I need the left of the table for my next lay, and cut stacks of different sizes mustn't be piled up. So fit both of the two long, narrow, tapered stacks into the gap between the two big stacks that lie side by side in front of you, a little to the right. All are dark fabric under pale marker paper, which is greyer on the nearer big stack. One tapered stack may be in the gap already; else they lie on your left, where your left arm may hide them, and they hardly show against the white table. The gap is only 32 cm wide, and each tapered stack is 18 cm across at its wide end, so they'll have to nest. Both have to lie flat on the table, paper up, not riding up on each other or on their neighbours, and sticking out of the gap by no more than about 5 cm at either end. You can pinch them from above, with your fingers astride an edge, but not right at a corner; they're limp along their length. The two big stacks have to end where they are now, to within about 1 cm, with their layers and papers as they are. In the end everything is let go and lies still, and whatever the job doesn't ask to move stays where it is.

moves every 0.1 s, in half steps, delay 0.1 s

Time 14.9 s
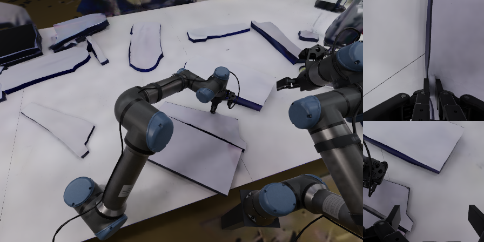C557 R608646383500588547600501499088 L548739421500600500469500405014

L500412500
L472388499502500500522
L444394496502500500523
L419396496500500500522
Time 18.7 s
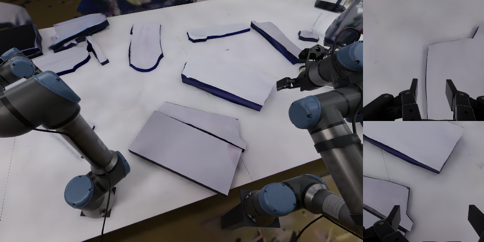C557 R608646383500588547600501499088 L345705409535593486464500407039

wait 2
L500504500
L496522501501500506500
L493546505504500513500
L493568507505502517500
L492580509507502519500
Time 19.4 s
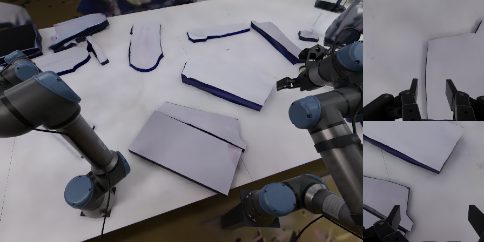C557 R608646383500588547600501499088 L344710409531594488464499407039

L495588507508502522500
L497592504510500524500
L502588498509500526500
L503580496510500524500
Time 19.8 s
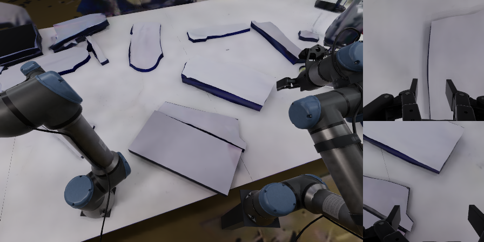C557 R608646383500588547600501499088 L343728410514599494464499407039

L505568493508500522500
L507554493509498518500
L508540491505498515500
L505524495504500509500
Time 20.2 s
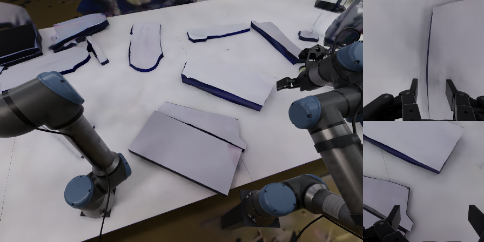C557 R608646383500588547600501499088 L344738409503600499464500407039

L503512496
L502504498
hold
hold
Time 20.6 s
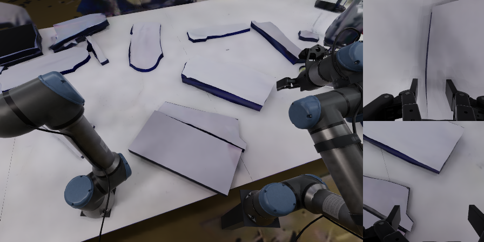C557 R608646383500588547600501499088 L344740408500600500464500407039

hold
L500502500
L500504500
L500506500
L500508500
L500508500
L500506500
L500506500
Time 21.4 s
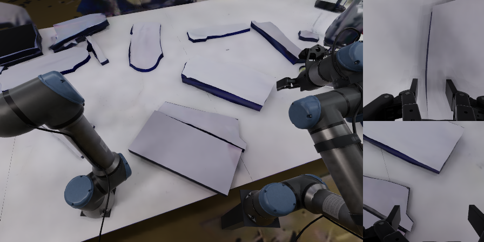C557 R608646383500588547600501499088 L344741408500600500464500407039

L500506500
L500508500
L500506500
L500508500
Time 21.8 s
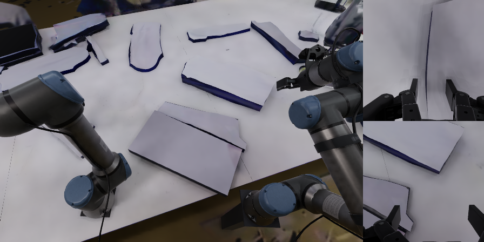C557 R608646383500588547600501499088 L344742409500600500464500407039

L500506500
L500506500
L500500500
hold
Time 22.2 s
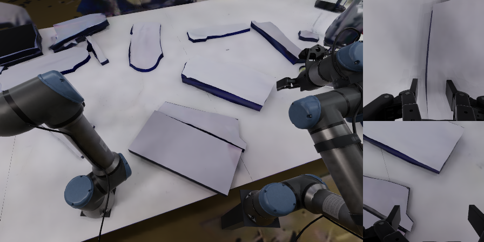C557 R608646383500588547600501499088 L344742408500600500464500407039

hold
L500498502
L500496502
L498494502
L498496502
L498496502
L498498502500500500461
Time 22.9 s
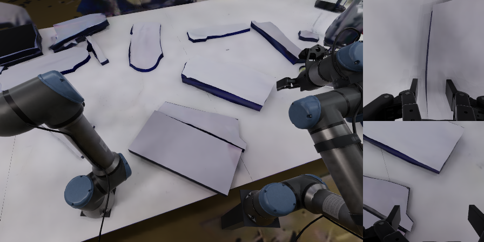C557 R608646383500588547600501499088 L344742408500600500464500407039

L498496502500500500461
L498496502500500500462
L500498500500500500478
L500498500500500500491
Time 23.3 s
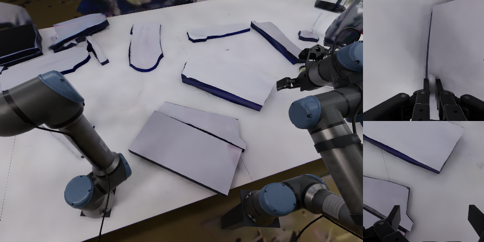C557 R608646383500588547600501499088 L344742409500600500464500407010

L500498500500500500491
L500498500500500500491
hold
L498492502
L498486502
L498488500
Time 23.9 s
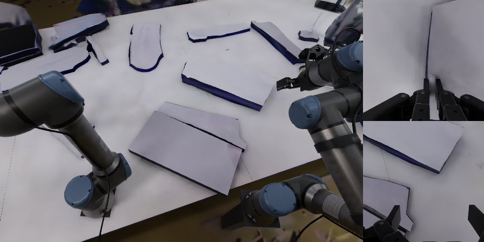C557 R608646383500588547600501499088 L344741409500600500464500407010

L500494500
hold
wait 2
L512502502500516502491
L521504506500532502491
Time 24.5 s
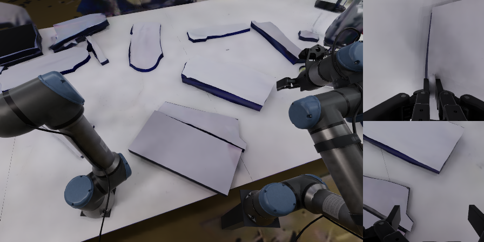C557 R608646383500588547600501499088 L344740409500600500463500407010

L531504508500544500491
L530502505500542500491
L531502506500542500491
L531502506500544500491
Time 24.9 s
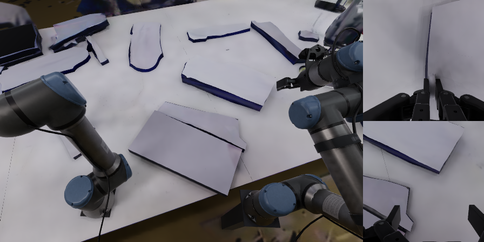C557 R608646383500588547600501499088 L349740410499600500438500421009

L531502508500544500491
L531500506500544500491
L531500506500542500491
L531500506500544500491
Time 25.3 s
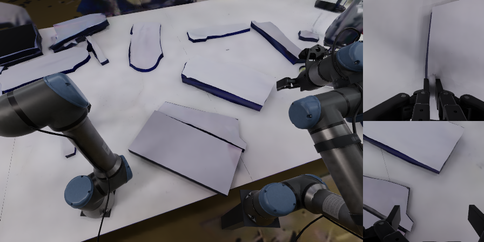C557 R608646383500588547600501499088 L354740411499600500421500439009

L531502506500544500491
L531502508500544500491
L531502508500544500491
L531502508500544500491
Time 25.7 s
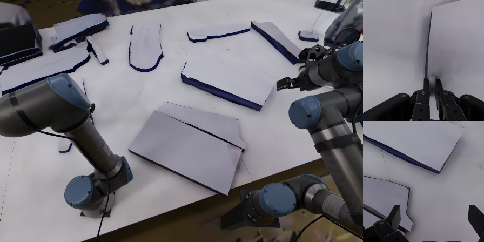C557 R608646383500588547600501499088 L360740413499600500407500463009

L531502508500544500491
L531502508498542500491
L533500508498542500491
L533500510500544500491
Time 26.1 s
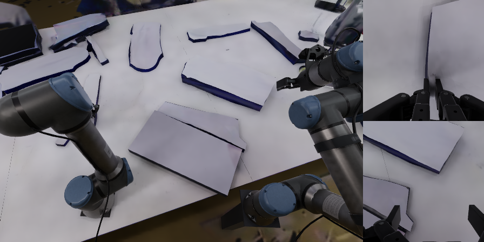C557 R608646383500588547600501499088 L365740414499600500401499490009

L532502512500544500491
L532502512500542500491
L521502506498528500491
L521502508500526500491
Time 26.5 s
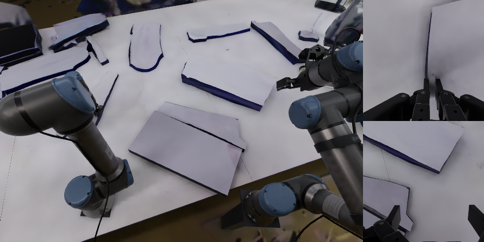C557 R608646383500588547600501499088 L371740416499600500402499519009

L523504510500530500491
L525504511500528500491
L523502510500528500491
L524502513500528500491
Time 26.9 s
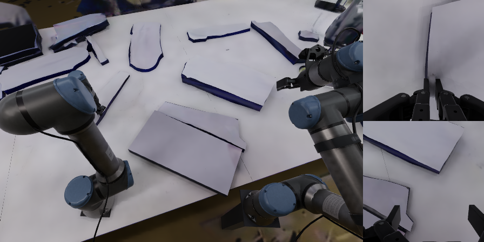C557 R608646383500588547600501499088 L374740418499600500406499533009

L524502513500528500491
L524502513498526500491
L526502513498528500491
L526504513498530500491
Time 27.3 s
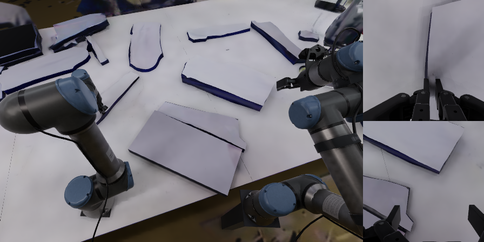C557 R608646383500588547600501499088 L378740420499600500413499549009

L526504515500528500491
L526502515500528500491
L529502518500530500491
L527502517500528500491
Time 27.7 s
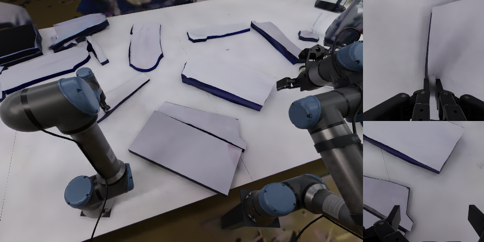C557 R608646383500588547600501499088 L383740423499600500423499564009

L529504518500526500491
L527504519500526500491
L522504514498520500491
L522502514498518500491
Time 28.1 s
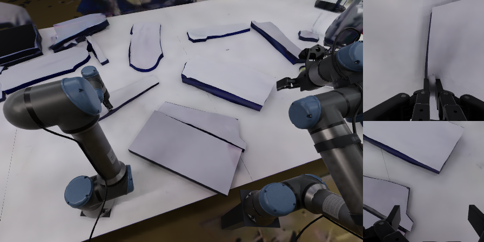C557 R608646383500588547600501499088 L388740426499600501435499576009

L524502514498518500491
L529502519500522500491
L527504519500522500491
L527504519500522500491
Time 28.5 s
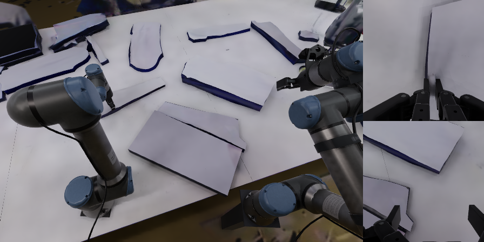C557 R608646383500588547600501499088 L392740429499600500445499583009

L527504521500520500491
L527502521500518500491
L527502519498518500491
L523502516498518500491
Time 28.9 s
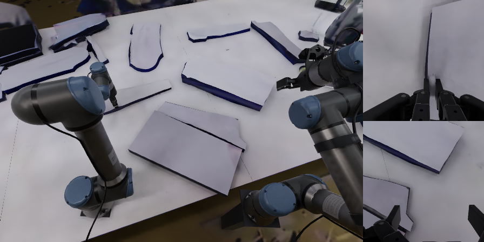C557 R608646383500588547600501499088 L397740433499600501456499590009

L525504517498516500491
L525504519500514500491
L529504519500516500491
L527504519500516500491
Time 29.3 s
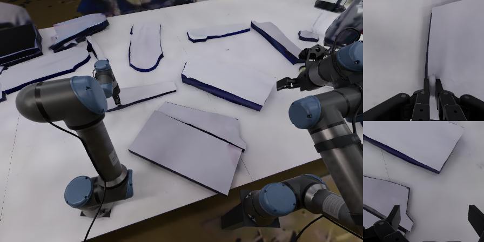C557 R608646383500588547600501499088 L401740436499600500465499594009

L527504519500516500491
L523502516500514500491
L525502517498514500491
L527502517498512500491
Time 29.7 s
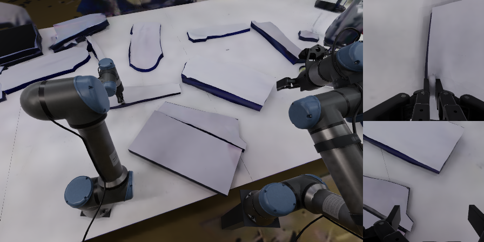C557 R608646383500588547600501499088 L406740440499600501474499597009

L529504518500512500491
L527504517500512500491
L527504517500512500491
L529504519498512500491
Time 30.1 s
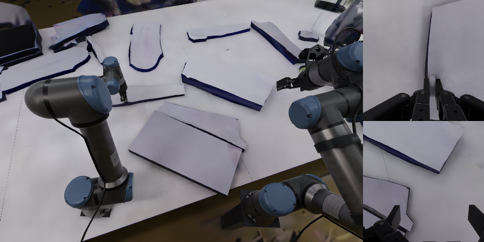C557 R608646383500588547600501499088 L411740443499600501482499598009

L529504518500512500491
L520504512500510500491
L521504510500508500491
L522502512498508500491
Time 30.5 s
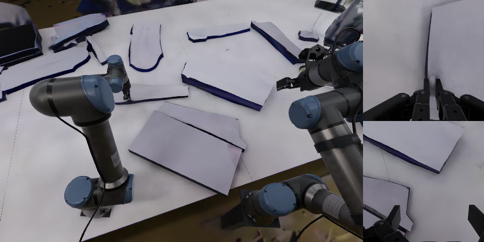C557 R608646383500588547600501499088 L415740446499600501488499599009

L530502514498510500491
L530504514500510500491
L532504514500510500491
L532504516500510500491
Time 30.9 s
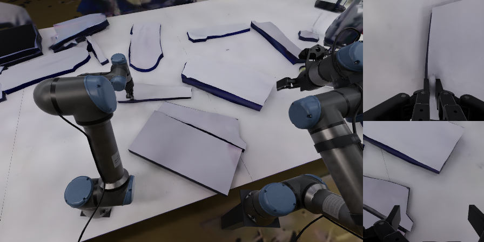C557 R608646383500588547600501499088 L420740449499600500494500600009

L530504514498510500491
L528504513500510500491
L528504511500510500491
L531504510500510500491
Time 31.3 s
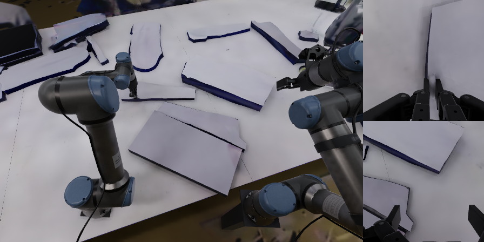C557 R608646383500588547600501499088 L425740452499600501501499600009

L533504510498508500491
L533504508498508500491
L533504508500508500491
L533504508500508500491
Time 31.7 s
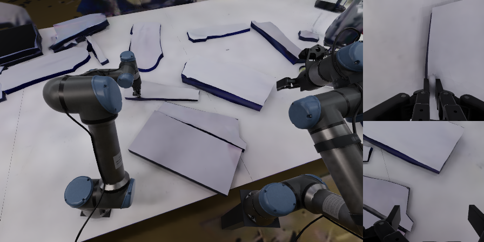C557 R608646383500588547600501499088 L430740453499600500505500600009

L533504510500508500491
L531504510500508500491
L531504506500508500491
L532504504500508500491
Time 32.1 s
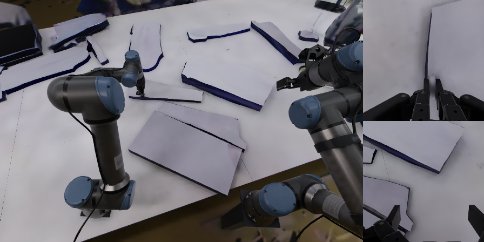C557 R608646383500588547600501499088 L436740455499600501510499599009

L534504502498508500491
L535504500498506500491
L534504502498506500491
L534504502500506500491
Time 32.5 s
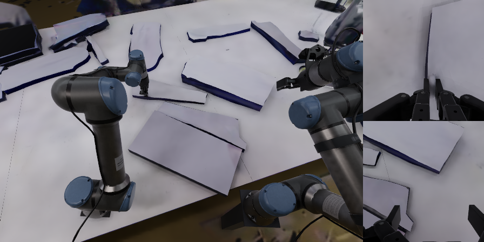C557 R608646383500588547600501499088 L443740455500600500515500599009

L534504502500508500491
L532504502500506500491
L533504500500506500491
L533504498
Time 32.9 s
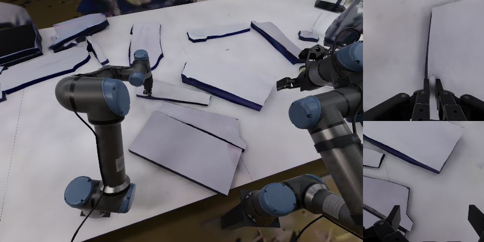C557 R608646383500588547600501499088 L448740456500600501519499598009

L533504496498506500491
L533504498
L533504498500506500491
L535504496500506500491
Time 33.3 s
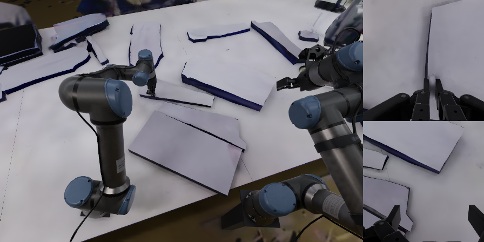C557 R608646383500588547600501499088 L454740456500600500521500598009

L535504496500506500491
L533506496
L531506496500504500491
L531504496
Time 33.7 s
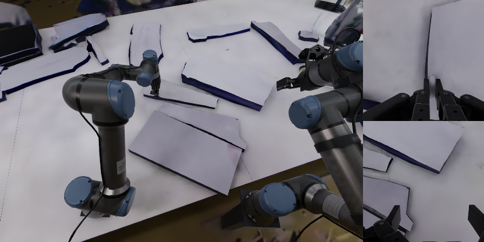C557 R608646383500588547600501499088 L460740455500600501524500597009

L534504494
L534504494498502500491
L534504492498504500491
L534504494
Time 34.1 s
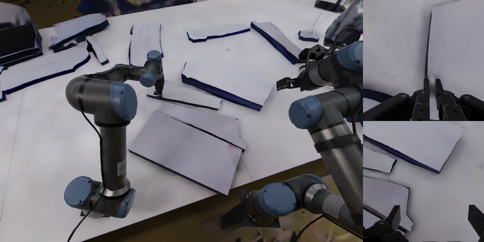C557 R608646383500588547600501499088 L465740454500600500526500597009

L534504492500504500491
L532504494
L532504492
L532504494
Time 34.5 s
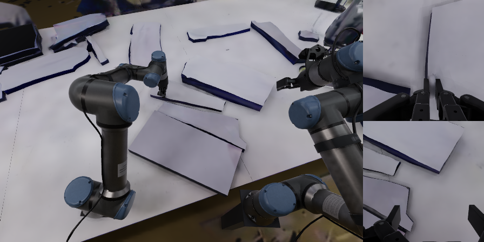C557 R608646383500588547600501499088 L471740453500600500528500596009

L532504490500502500491
L532504490
L532504490
L534504490498502502491
